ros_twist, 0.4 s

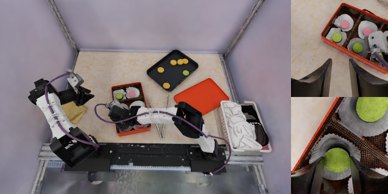R 158 161 40, 33 36 -87, 74 -67 -1, 44. L 236 313 253, 62 -69 -38, -75 -67 -1, 29. Camera -149 42 932, 48 0 -88, 2 -100 1

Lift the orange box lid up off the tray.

right_twist: {linear: {x: -0.001, y: -0.002, z: 0.014}, angular: {x: 0.00, y: 0.00, z: 0.00}}
right_gripper: {position: 0.058}
left_twist: {linear: {x: 0.000, y: 0.000, z: 0.000}, angular: {x: 0.00, y: 0.00, z: 0.00}}
left_gripper: {position: 0.030}
